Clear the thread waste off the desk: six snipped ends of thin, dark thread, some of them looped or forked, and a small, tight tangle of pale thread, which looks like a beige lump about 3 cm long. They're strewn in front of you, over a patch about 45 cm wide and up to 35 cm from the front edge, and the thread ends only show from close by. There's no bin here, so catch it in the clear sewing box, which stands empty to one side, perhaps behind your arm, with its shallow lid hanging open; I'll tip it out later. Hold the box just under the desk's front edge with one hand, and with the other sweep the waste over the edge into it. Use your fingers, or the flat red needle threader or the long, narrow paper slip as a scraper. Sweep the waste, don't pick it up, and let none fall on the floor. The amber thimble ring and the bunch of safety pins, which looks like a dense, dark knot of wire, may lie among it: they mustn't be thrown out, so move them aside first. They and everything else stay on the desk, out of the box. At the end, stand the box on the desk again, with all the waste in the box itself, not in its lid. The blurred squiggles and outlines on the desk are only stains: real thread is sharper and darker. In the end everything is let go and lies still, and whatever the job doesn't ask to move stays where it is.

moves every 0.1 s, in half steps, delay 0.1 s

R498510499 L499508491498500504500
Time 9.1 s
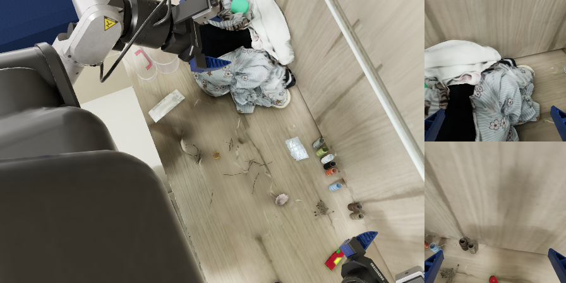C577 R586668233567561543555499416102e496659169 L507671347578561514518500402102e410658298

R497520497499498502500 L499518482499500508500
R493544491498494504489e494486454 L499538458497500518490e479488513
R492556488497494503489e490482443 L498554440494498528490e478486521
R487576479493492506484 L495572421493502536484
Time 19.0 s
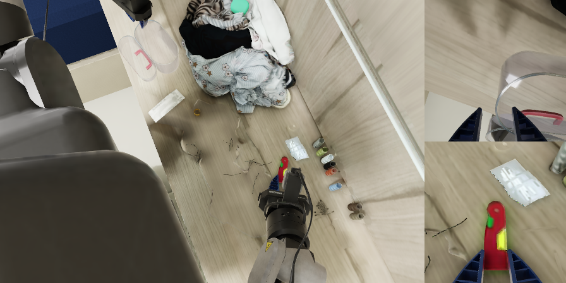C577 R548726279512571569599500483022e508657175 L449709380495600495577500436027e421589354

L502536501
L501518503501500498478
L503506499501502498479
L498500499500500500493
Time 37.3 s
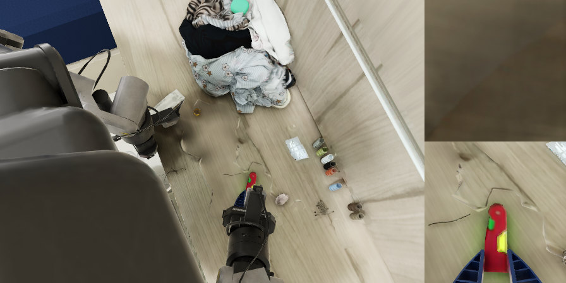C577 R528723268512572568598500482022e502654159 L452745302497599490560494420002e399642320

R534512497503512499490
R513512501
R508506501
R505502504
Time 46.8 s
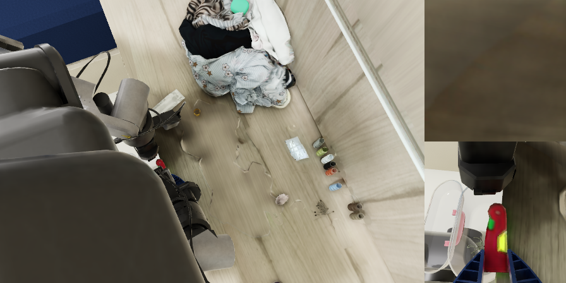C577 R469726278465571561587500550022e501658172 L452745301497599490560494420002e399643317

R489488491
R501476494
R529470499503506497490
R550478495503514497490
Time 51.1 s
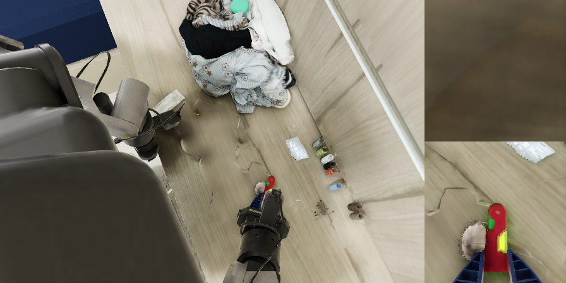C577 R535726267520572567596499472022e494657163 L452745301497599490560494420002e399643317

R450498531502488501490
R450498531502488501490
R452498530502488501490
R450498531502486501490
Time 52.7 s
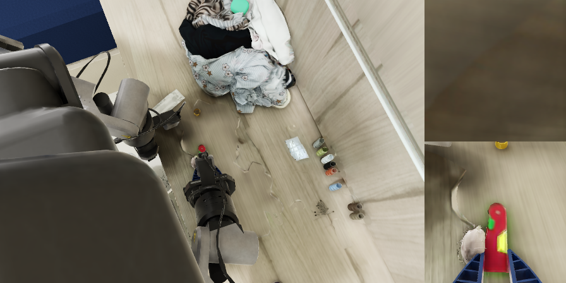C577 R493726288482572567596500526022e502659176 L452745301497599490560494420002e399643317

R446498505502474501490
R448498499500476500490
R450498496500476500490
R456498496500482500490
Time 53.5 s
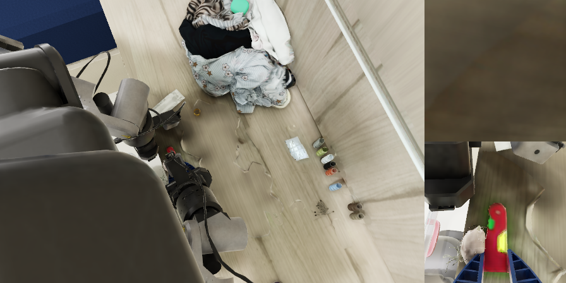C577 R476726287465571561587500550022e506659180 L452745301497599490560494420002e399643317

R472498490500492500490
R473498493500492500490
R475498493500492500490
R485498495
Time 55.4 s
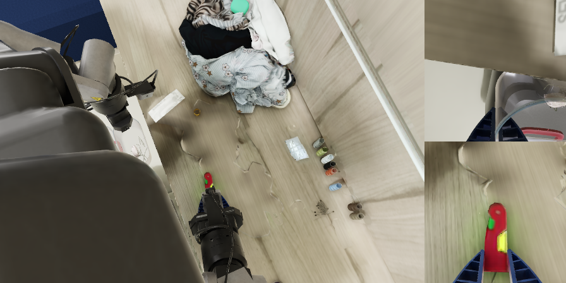C577 R503722266488571569599500517022e504651155 L435735321497599489560493420002e390620328

R613500435500540500490 L452436606
R611498435500540500490 L450438605
R611498435498540499490 L450438605
R610498436498540499490 L449438604
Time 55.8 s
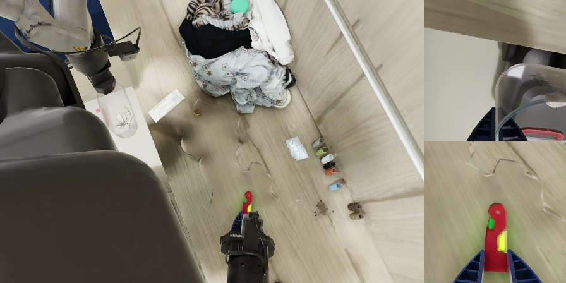C577 R526722254508571570599500488022e501646146 L426722341498599489560493420002e391600336

R612498437500540500490 L459446591e501458498
R612500433500540500490 L470456579e491484490
R612500433500540500490 L505472563500492500498
R612498433500540500490 L532484557502486501498
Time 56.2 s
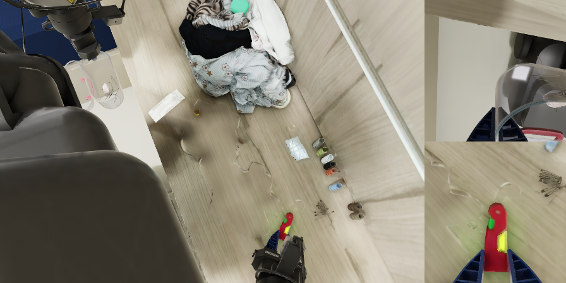C577 R548721241528571565592501460022e498644143 L419712358496599489561494421003e393591338

R609496438501540498490 L572492560503482499498
R606498441499538497490 L593498562501478498498
R584500451500530500490 L604498567501478498498
R566498463500524500490 L604498567500478500498
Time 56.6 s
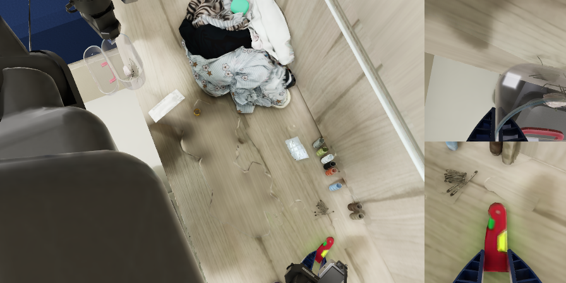C577 R569721229544571555578500437022e497646145 L433711370498599489572494431003e401595345

R537512479500514500490 L588500553503484499498
R518522495 L572500540502488496498
R505522498 L537514520501492498498
R502512501 L519524511
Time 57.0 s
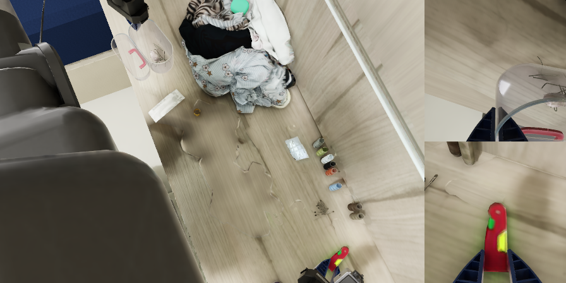C577 R576724225549571551572500431022e497648147 L448711379499599489580494440003e410604349

R502506501500500500520 L506522502
R502500501500500500520 L504514502e502522496
R501498503503500499516 L501506503500500500522
L502500501500500500522
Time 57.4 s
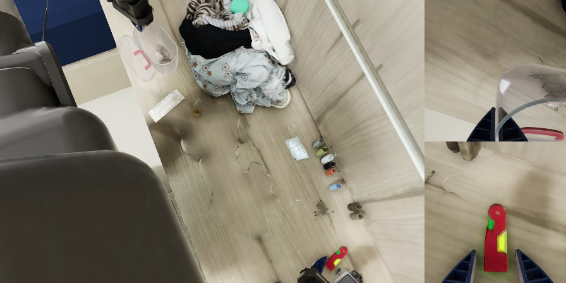C577 R576725225549571551572500431040e498648148 L449715380499599490580494440006e411609349

L501498503500500500515
hold
hold
hold
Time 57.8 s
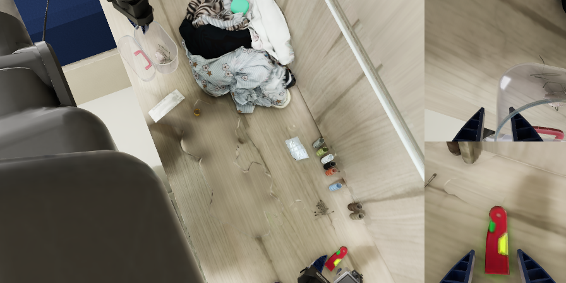C577 R576725225549571552572500431041e497648147 L449715380499599490580494440024e411609349

hold
R501492498
R501482498
R502458501 L500490500
R502440501 L500482500
R504432502 L498458499
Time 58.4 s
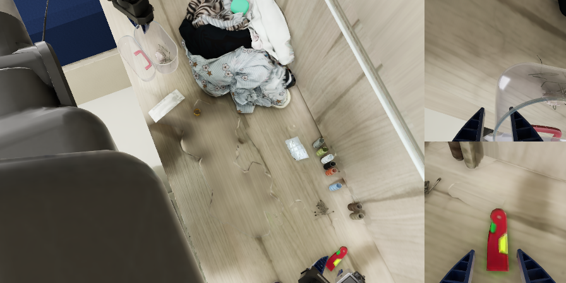C577 R576720225548571551572501431041e497646146 L450714380500599490580494441024e411608349

R504434500 L498440499
R502450501 L497432503
R502468501 L496434500
R500486500 L496454500
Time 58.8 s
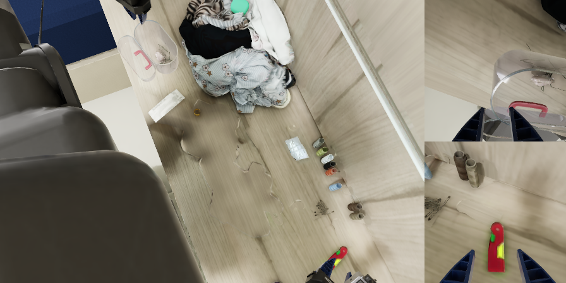C577 R576709225549571551572500431041e497644143 L450701380500599489580494441024e410598350

R503494499 L496472500
L496488498
hold
Le496508498
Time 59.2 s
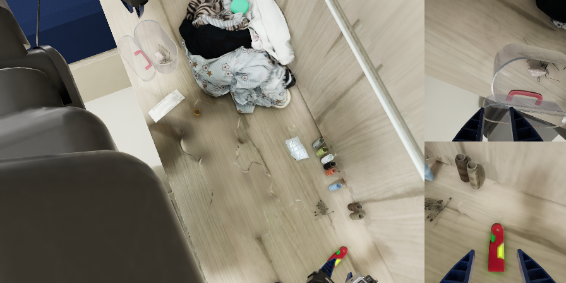C577 R576708225549571552573500431041e497643142 L450696380500599490580494441024e410592350

Le496508498
hold
hold
hold
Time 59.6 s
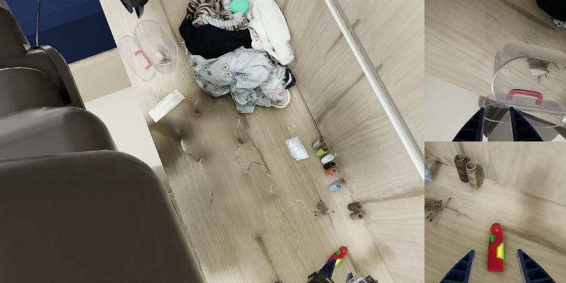C577 R576708225549571551572500431041e497643142 L449696380500599490580494440024e409593350

hold
hold
hold
hold
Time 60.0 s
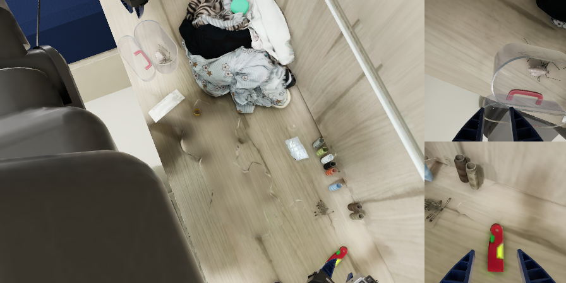C577 R576708225549571551572500431041e497643142 L450696380500599490580494440024e409593350

hold
hold
hold
hold
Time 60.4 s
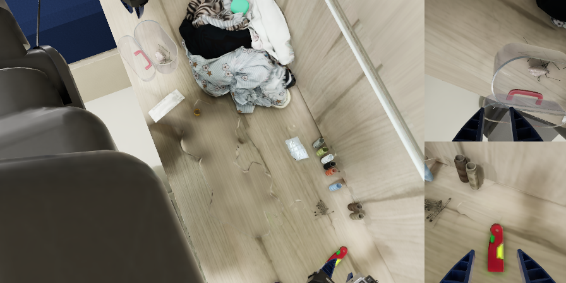C577 R576708225549571552572500431041e497643142 L450696380500599490580494440024e409593350

hold
hold
hold
hold
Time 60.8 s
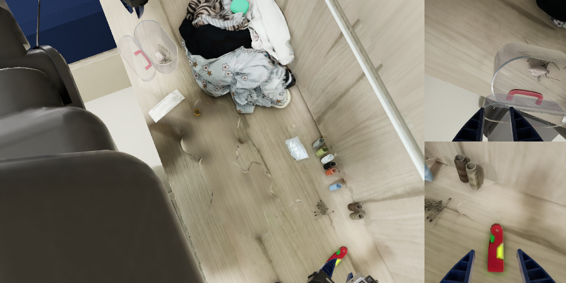C577 R576708225549571552572500431041e497643142 L449696380499599490580494440024e409593350

done
